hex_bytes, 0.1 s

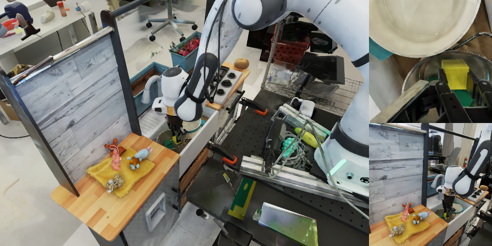R -35 856 761, 3 100 -2, 57 -3 -82, 29. Camera 926, 0 71 71, 100 0 0

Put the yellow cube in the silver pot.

80380A7FD7ED7FD7FF89C
